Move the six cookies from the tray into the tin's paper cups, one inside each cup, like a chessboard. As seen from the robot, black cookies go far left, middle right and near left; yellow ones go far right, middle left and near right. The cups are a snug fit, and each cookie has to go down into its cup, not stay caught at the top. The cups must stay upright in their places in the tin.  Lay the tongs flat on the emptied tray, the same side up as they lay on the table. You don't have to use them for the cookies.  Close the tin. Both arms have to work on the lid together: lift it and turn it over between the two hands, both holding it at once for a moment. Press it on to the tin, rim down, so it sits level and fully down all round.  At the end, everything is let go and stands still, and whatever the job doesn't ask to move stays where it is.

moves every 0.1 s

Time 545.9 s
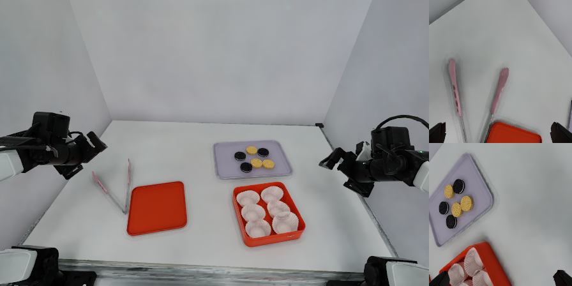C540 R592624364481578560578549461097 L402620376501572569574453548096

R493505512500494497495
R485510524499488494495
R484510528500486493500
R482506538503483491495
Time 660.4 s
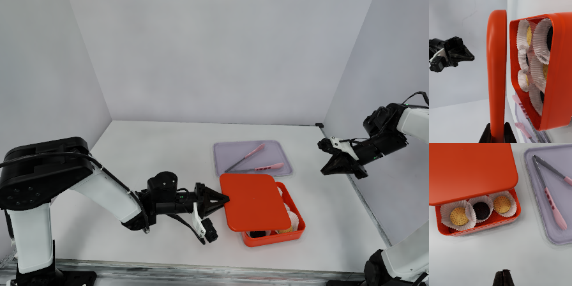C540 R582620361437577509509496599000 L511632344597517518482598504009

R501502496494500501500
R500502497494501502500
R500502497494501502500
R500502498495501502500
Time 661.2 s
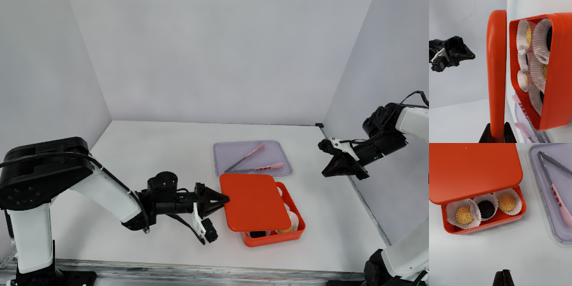C540 R582621360437577505510501600000 L511632344597517518482598504009

R498499501
R498499501
R498499501
R498499501
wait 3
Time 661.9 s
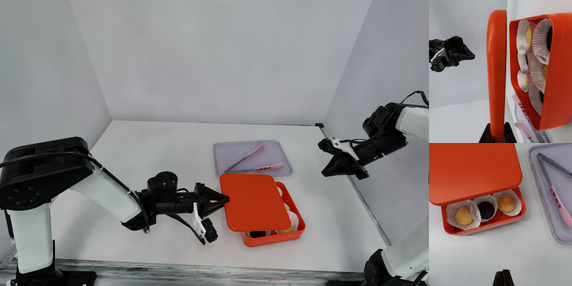C540 R582620360436577505510501600000 L511632344597517518482598504009

hold
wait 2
L511500500501499500492
L523500500501498499492
L533499501501497499492
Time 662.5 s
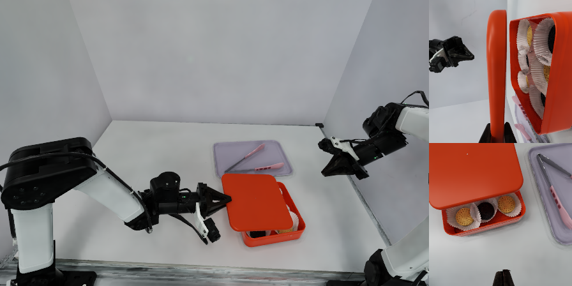C540 R582620360436577505510501600000 L514633344597517518482598504009

L539499500501497499492
L538498501501496499492
L535500503500495500492
L524502503500495501492
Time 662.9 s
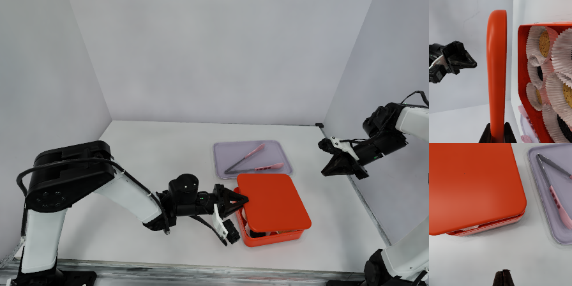C540 R582620361436577506510501600000 L526632343597515519484599505009

L513508502500496501492
L505514502500497501492
L502517502
L503513501
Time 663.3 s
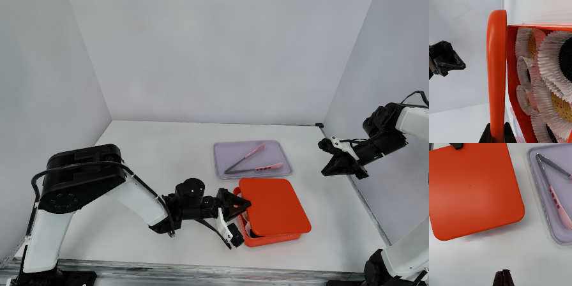C540 R582620361436577506510500600000 L527639344596519520480598503009

L503503501501498497492
L503497501502498496492
L503497501502499496492
L503499500502499496492
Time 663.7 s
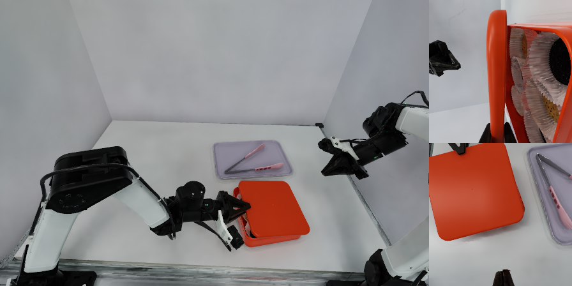C540 R582620361436577506510500600000 L527641344596519521480598503009

L503500500502499497492
L503502501502499497492
L502501500
L502500500
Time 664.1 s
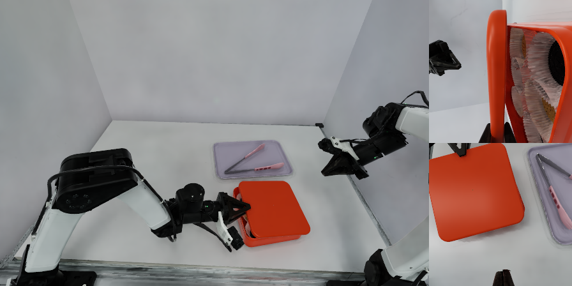C540 R582620361436577506510500600000 L527642344596517521482598504009

L502499500
L502498501
L502498501
L502498500
L502498500
L501498500
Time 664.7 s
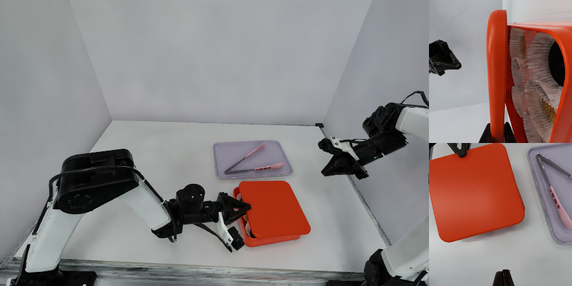C540 R582620361436577506510501600000 L528642344596516521483598504009

L501498500
L501498500
hold
hold
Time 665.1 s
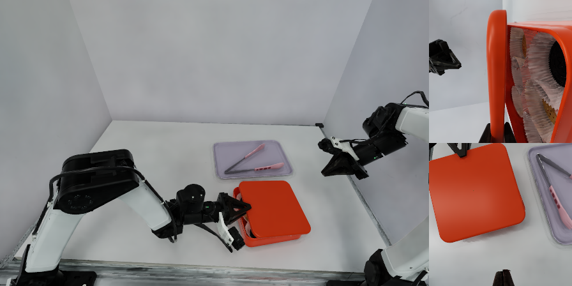C540 R582620361436577506510501600000 L528642344596516522483598504009

L500498499
L500498499
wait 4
L500498501
L499498502
L499499504500499500492
L498498506
L497498508
L496498509
L494498509
L493498508
L491499507498499499492
L489501507497499499492
L486503507495499498492
L485506505493499498492
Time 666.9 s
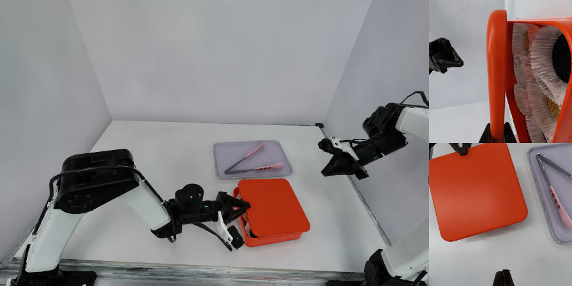C540 R582620361436577506510501600000 L527641345596514522484599505009

L485507504492500498492
L486508503492500498492
L489508502493501499492
L490509501494500500492
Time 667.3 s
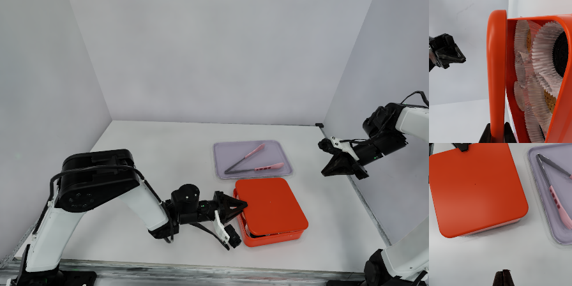C540 R582620361436577506510501600000 L525641345597512523487599502009

L492509501495501501492
L492509501495500502492
L492509501495500502514
L492509502495500502506
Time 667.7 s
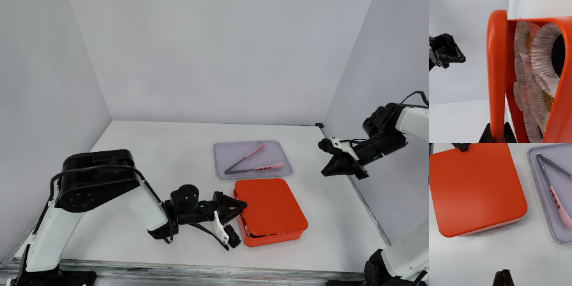C540 R582620361436577506510501600000 L524642345597512522487599500014

L493507502496500502507
L496504502497500501500
L495501500
L495498498
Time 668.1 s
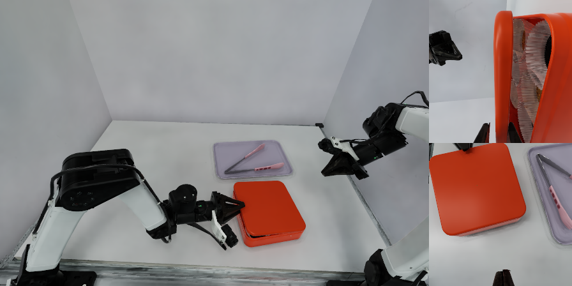C540 R582620361436577506510501600000 L523643345597514522486599497016

L491495498
L490490499
R488507497500500497500 L489485499
R475514493499500494500 L490479499502500497500
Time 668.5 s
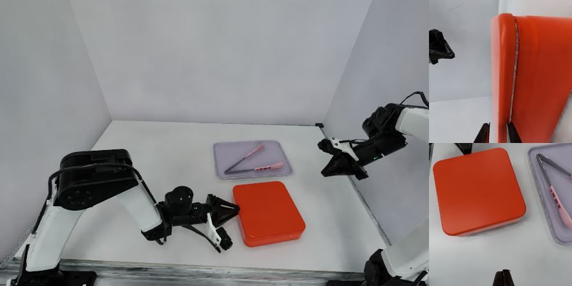C540 R580621360436577505509501600000 L519646345596518522483598495016

R464519491499500491500 L490477498503501497500
R474515498500502491500 L494480499503501497500
R477516503501505490500 L490484498502501497500
R477519505501506490500 L487485498502500498500
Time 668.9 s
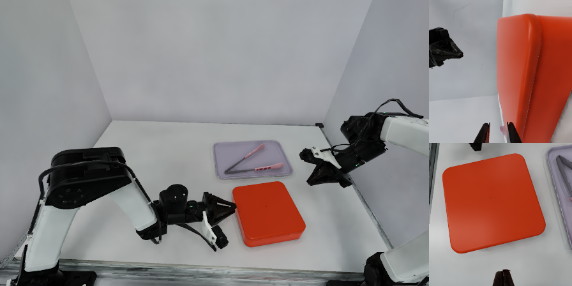C540 R570626355441581501506503600000 L516644344596516522484599495016

R470524502501505488500 L482486496
R475517503501504491500 L488483498503500498500
R477517507502506490500 L487479498503500497500
R476518508503507490500 L484479497503501497500
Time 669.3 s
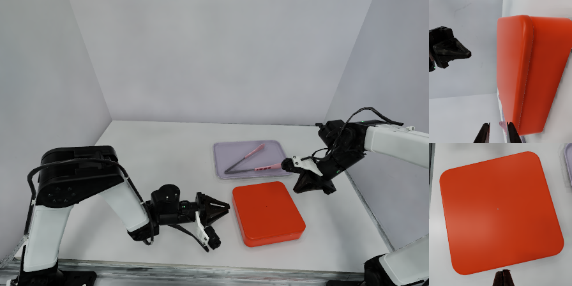C540 R560631352448586499505504600000 L511642343596517522484599495016

R469522504503506489500 L478480496503501498500
R474517504503505491500 L484481497503501497500
R475517508503507491500 L493484498503501497500
R473520509502507490500 L500488498503501498500
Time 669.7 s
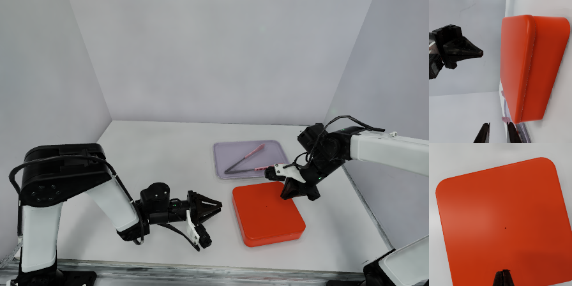C540 R551635349455589499505503600000 L506639343596515522485599495016

R466526506502506489500 L501492499
R472521505502505491500 L501492499
R486519512504507494500 L501492499
R496519517505507497500 L501493499
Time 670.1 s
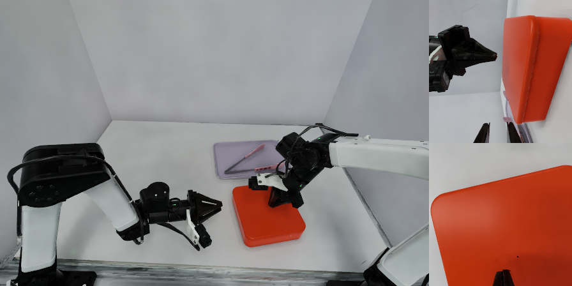C540 R543641346462593498505504600000 L506638343597514522487599496016

R500522517504506498500 L500496499
R500525513503504498500
R500520513503504499500 L500503499
R499515513504503500500 L500504499
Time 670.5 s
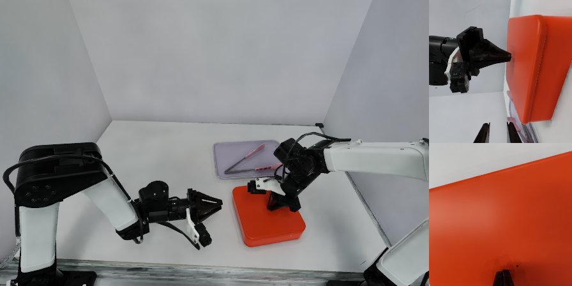C540 R543647347463593498507504600000 L506636343597513522487599497016

R499510514504503500500 L500503499
R499508513504503499500 L500503500
R500507512503503499500 L500503500
R501506511503503499500
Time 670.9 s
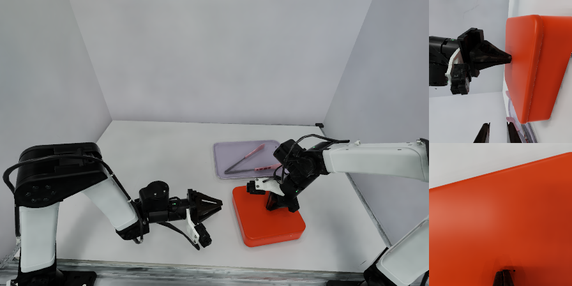C540 R543648347463593500507503600000 L506637343597514522486599497016

R501506510502503499500
R501506510502503498500
R501505509502502498500
R501505508502502498500
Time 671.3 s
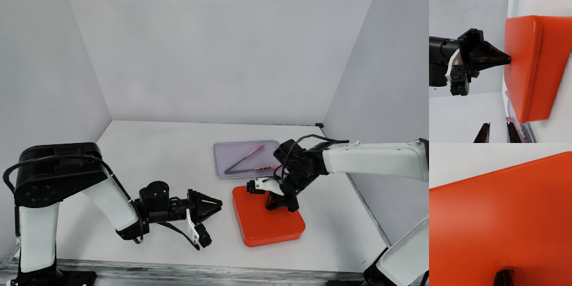C540 R543648348462593500508503600000 L506637343597514522486599497016

R503490508
R504475508
R506464508
R517459508501500503500
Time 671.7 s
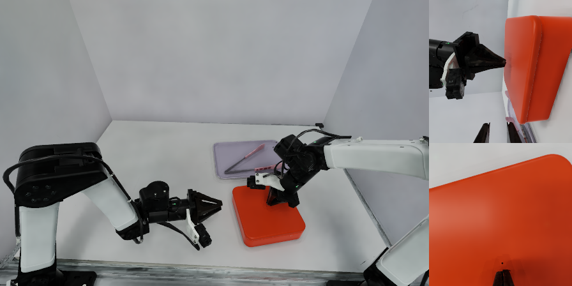C540 R543644351464593503510501599000 L506637343597514522486599497016

R529460506501499506500
R536465503501498508500
R535467501500496511500
R532468499500493513500
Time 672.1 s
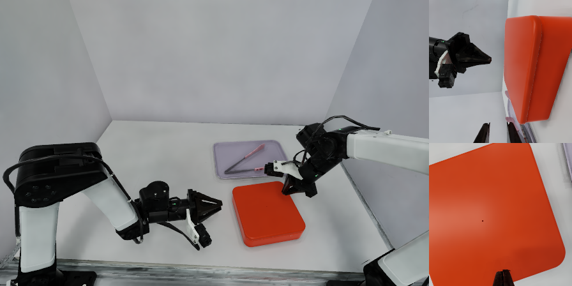C540 R556637355460591506516501599000 L506637343597514522486599497016

R532469499501492514500
R532467500502492515500
R530465500503491515500
R527465499503491515500
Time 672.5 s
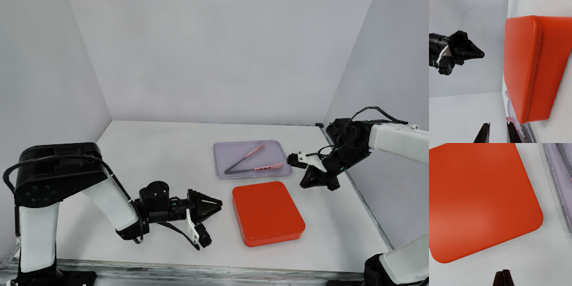C540 R568632358453588507518502598000 L506637343597514522486599497016

R516471496502490513500
R510476494501490512500
R507481492499491511500
R508480495500493511500
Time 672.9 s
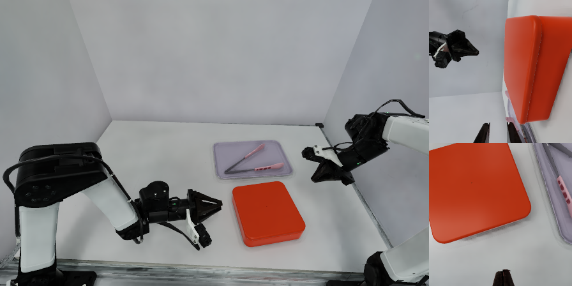C540 R577627360446584508514500599000 L506637343597514522486599497016

R508480496500495510500
R503481495500494509500
R500482495500495509500
R499483495500495508500
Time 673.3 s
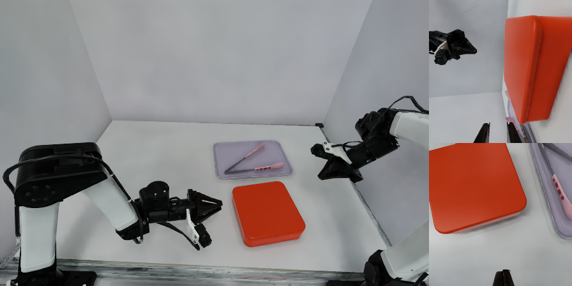C540 R581625361443582507513500599000 L506637343597514522486599497016

R500483496500496508500
R499483496500496508500
R499483497500497508500
R497485496500497507500
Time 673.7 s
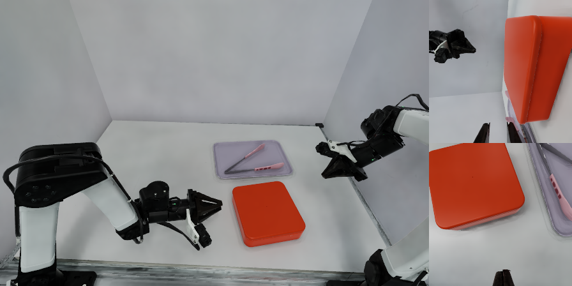C540 R584624362441581507512500599000 L506637343597514522486599497016

R494486495500497507500
R492487495500497506500
R492487495500498506500
R492487496500498506500
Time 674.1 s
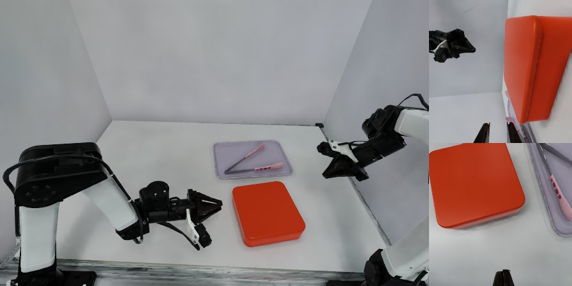C540 R584623361440580506511500599000 L506637343597514522486599497016

R492487496500498506500
R493488496500498505500
R495492497500499504500
R497496497
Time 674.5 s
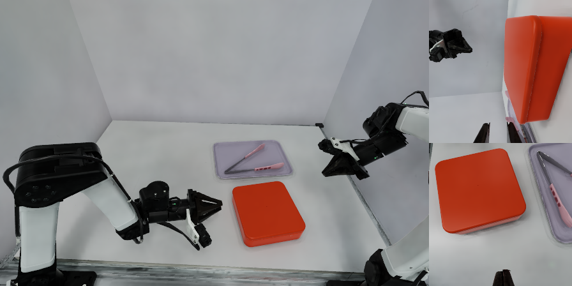C540 R582621360437577505509501600000 L506637343597514522486599497016

R499499499
hold
hold
hold
